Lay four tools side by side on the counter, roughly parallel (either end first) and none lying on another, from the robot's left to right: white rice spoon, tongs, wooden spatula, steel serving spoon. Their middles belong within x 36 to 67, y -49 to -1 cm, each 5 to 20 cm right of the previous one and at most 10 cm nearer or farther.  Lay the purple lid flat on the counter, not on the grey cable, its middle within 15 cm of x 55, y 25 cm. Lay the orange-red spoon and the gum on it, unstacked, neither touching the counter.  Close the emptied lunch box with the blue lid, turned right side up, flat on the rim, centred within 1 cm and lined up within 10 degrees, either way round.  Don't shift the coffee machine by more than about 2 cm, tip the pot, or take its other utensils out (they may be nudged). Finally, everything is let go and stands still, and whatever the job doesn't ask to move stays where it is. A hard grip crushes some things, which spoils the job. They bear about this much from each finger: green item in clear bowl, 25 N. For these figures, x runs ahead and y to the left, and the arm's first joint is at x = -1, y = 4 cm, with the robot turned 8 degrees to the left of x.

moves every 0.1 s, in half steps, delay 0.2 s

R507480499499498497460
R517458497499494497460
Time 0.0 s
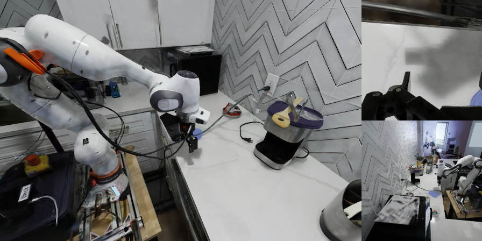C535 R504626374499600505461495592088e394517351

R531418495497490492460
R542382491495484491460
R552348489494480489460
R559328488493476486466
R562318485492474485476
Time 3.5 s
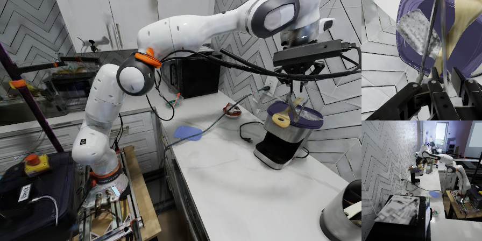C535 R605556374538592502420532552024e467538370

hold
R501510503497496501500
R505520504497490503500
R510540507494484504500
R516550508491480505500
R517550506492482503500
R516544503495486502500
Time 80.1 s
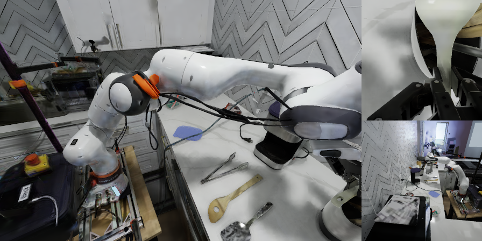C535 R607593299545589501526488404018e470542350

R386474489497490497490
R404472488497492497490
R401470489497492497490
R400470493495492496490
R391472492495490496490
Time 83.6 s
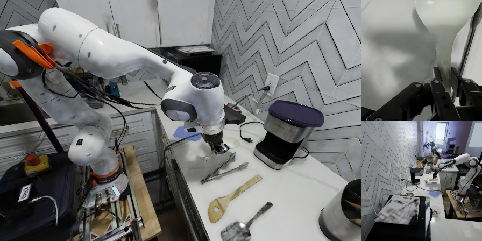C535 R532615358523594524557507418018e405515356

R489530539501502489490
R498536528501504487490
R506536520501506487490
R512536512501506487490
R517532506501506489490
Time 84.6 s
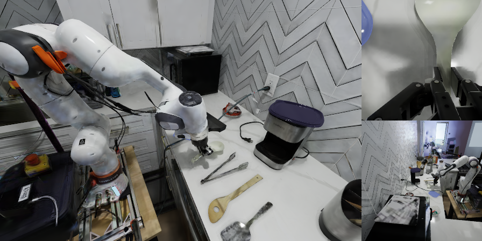C535 R524634371522595524558507419018e407514357

R530496487499502488490
R530498487499502488490
R530496487500502487490
R530496487501502487490
R530494487501500487490
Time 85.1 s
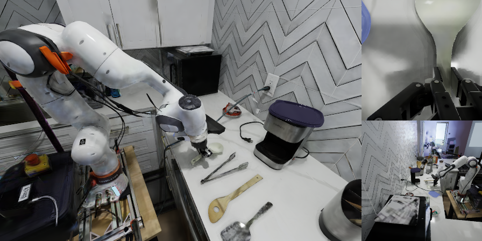C535 R524637372522595524558507419018e409514358

R528492487501500489517
R529492485498502490517
R527492484498502490517
R530490483498502490509
R530486483499502488500
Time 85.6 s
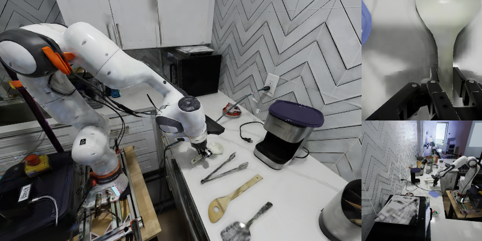C535 R524638372522594525558508419034e410514358

R530484483499502488500
R526486486500502491500
R518490491
R512492497
R509494500
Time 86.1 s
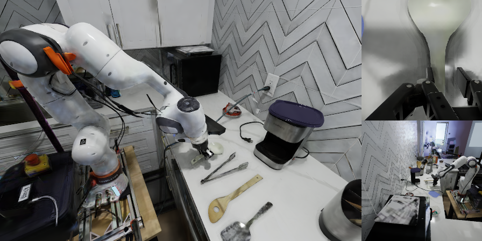C535 R526638371526594524557505418035e411514358

R505496503
hold
hold
hold
hold
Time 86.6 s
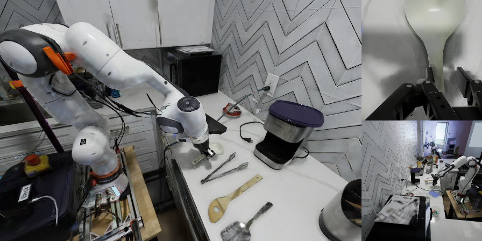C535 R528637370527593524557504418035e410514357

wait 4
R495484496
R491470491
R483432485500496500500
R473400478498492499500
R477356483492474494500
R482326492488460488500
R490310502483446483500
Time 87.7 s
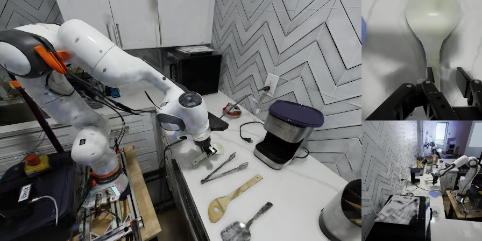C535 R528627369527593525562503422035e405515356

R495308506480436482500
R503314503477430483500
R512320503475428482500
R537332497473422481500
R561344488472418480500
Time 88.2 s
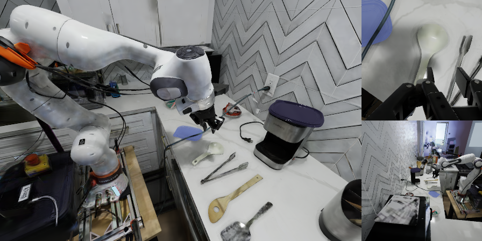C535 R529591371528592528587488452035e394516353

R598372475470416479500
R631400464469416481500
R662438454468418483500
R681466452467422485500
R694484453469426486500
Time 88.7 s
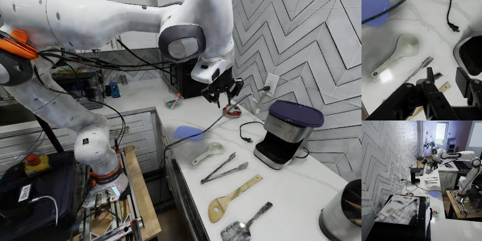C535 R544564369530591530594467505035e406516353

R698492453471428487500
R688494455473432487500
R678494455473436487500
R650496457476446489500
R623496458479456493500
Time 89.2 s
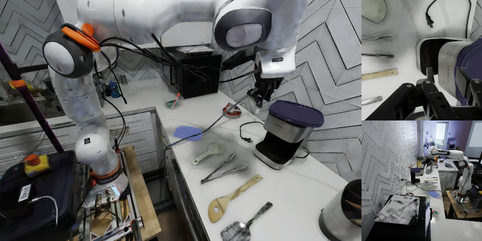C535 R577562362528591531577460549035e439521361

R588496463484468497500
R563494470487478499500
R537494477492488498500
R517494482494494499500
R505494485
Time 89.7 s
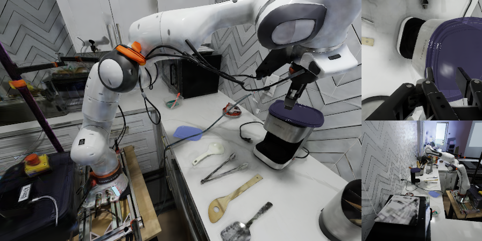C535 R594562359526592529563462568035e463534363

R496494485
R492494483
R491498481
R492500483
R496502489
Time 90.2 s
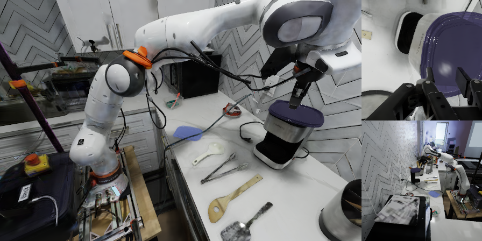C535 R595561358526593527561462569035e466537362

R497502497
hold
hold
hold
hold
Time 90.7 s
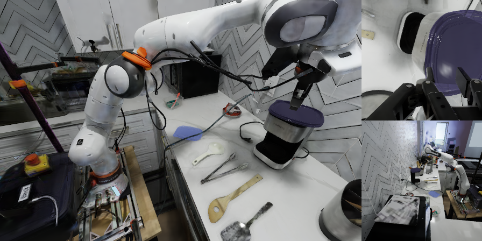C535 R594561357525593528562462569035e466537361

hold
hold
hold
hold
hold
hold
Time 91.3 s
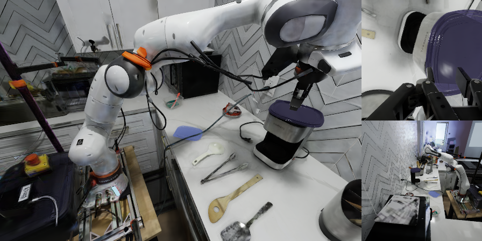C535 R594561357525593527562463569035e466537361

R504510500
R509522500
R516542499502502501500
R521556499
R523556498
R519552498
R513544500
R507536499
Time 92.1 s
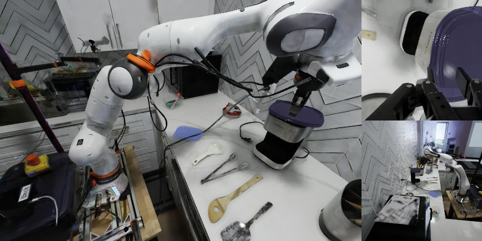C535 R597569356523593527563465569035e468538361

R504528500
R500524500
R498522499
R496520500
R496516500
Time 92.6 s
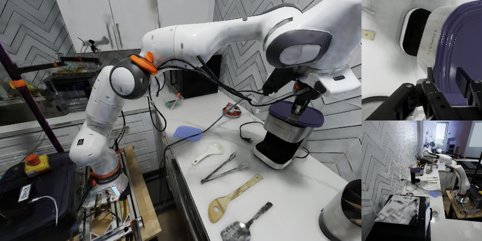C535 R598575356523593527563464569035e468538362

R493514501
R491508500
R492504498
R492500498
R492498498
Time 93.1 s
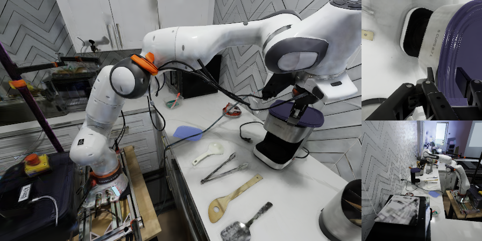C535 R599578356523593527563465569035e467538363

R494498499
R494498499
R491502500
R489508499
R492510498
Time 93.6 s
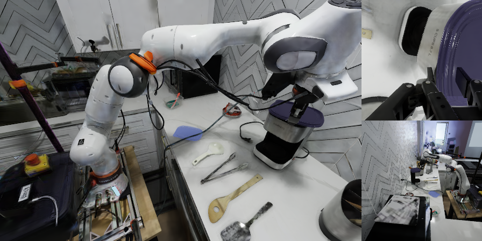C535 R599576356525593527562463569035e466537363

R496510498
R501506498
R503502499
hold
R504498500
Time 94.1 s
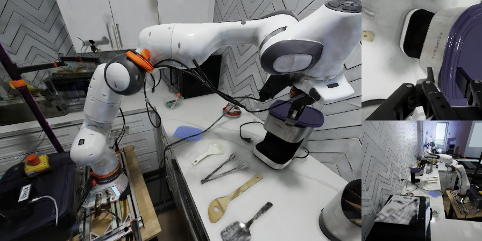C535 R597578356525593528563463568035e465535363

R504498500
R503498499
R503498499
R503498499
R503498499
R503498499
R503498499
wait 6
R503502499499502502465
R503502499499502502465
R503502499500502500468
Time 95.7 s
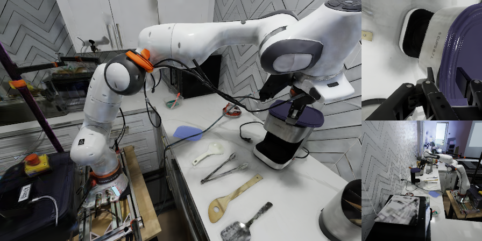C535 R597577356525593528562462569032e465535363

R501502498502502501477
R501502498502502501484
R500502500502500501485
R499502502502500501485
R501502503
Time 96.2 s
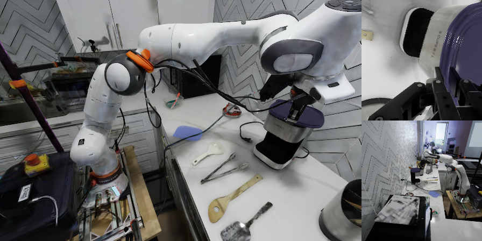C535 R598577356525593527563463568015e465536363

R498502504
R498502504
hold
hold
hold
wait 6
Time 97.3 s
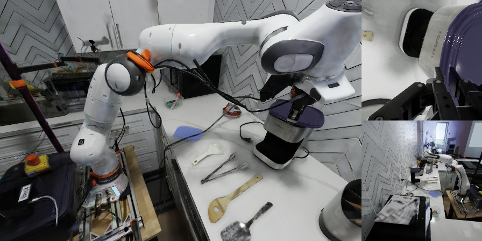C535 R598577356525593528563462568015e465536363

hold
R497484501
R493468501
R480442515
R470418526
R457428546499504497490
R445444562497506497490
R432468574496506498490
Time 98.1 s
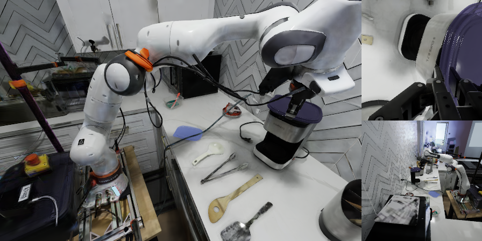C535 R595571360524592529563462568015e463534364

R441484556496504498490
R437496555499506497490
R436500552499506497490
R430502560498506495490
R440498549498506495490
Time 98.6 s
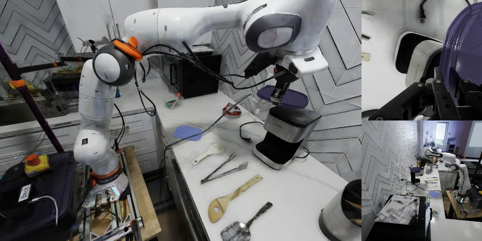C535 R587567373523593528565464567015e454528367

R435496556500504496490
R431496558501506494490
R428498564499506493490
R439498551499504493490
R437498555499504493490
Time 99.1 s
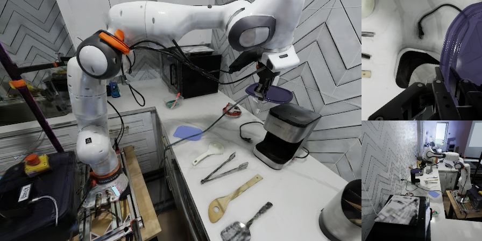C535 R578567385524593527567464565015e444522368

R437498555499504493490
R434498562499506493490
R444498549499504493490
R442496553499504493490
R440496554499506493490
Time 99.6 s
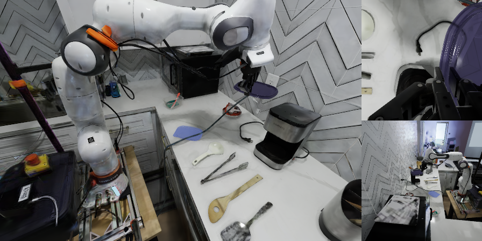C535 R569568398523594526568465564015e434518367

R436498561500506491490
R447496548500504491490
R446496550500504491490
R445496552500506491490
R439498560500506491490
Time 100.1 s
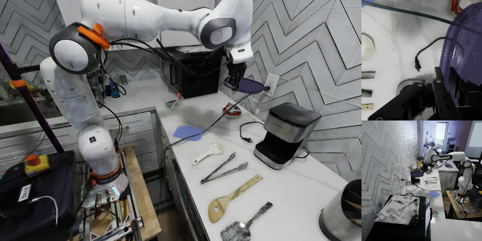C535 R560568410524594526569465563015e427516365

R449496547500504491490
R448496551500504491490
R448496551500504491490
R444496560500506491490
R454496547500504491490
